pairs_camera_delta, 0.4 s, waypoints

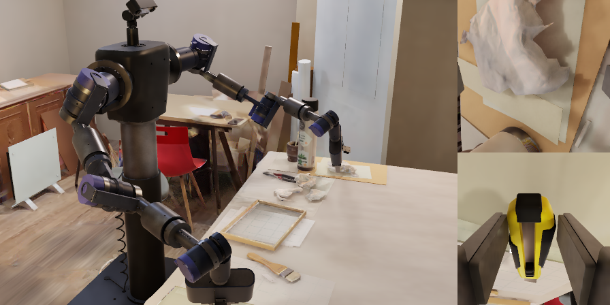R -23 402 1292, -2 67 74, -100 1 -3, 31. L 482 39 2230, 24 58 78, -12 81 -57, 90. Camera 876, 0 -94 -34

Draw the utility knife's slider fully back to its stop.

R: position x=+30 y=-48 z=+86 rotation rx=-0.2 ry=+1.7 rz=+0.6 grip=-31 | L: position x=-53 y=-18 z=-91 rotation rx=-1.7 ry=-2.1 rz=-1.4
